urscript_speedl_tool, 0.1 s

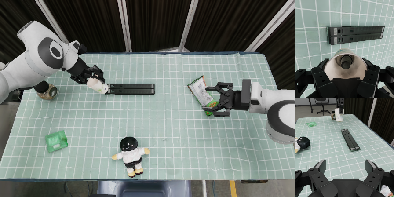R 234 655 260, -86 45 24, 27 0 96, 80. L -244 692 356, 43 89 -13, 90 -43 4, 63. Camera 839, -1 93 37, 100 1 0

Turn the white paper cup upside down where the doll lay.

speedl(in_tool([0.068, -0.038, 0.116, 0.00, 0.00, 0.00]), a=5) # right
rq_move(15) # right
speedl(in_tool([-0.046, 0.131, 0.048, -0.30, -0.08, -0.01]), a=5) # left
rq_move(66) # left
